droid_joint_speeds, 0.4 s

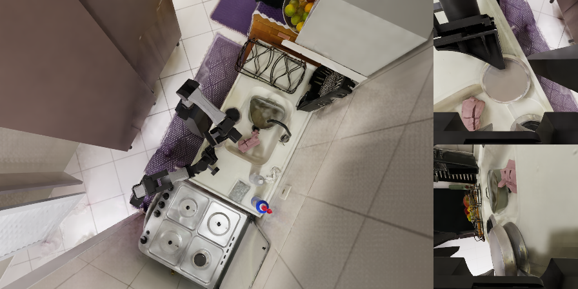R joints 49 124 56 45 -23 80, 253 144 111, 27 89 -36, -10 -35 -93, 40. L joints -14 97 82 -78 12 105, 296 241 198, -9 -19 -98, -88 48 -1, 37. Camera 345 42 1466, -5 9 -99, 89 46 0

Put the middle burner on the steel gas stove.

[0.00, 0.00, 0.00, 0.00, 0.00, 0.01, 1.00, 0.00, 0.00, 0.00, 0.00, 0.00, 0.00, 0.49]
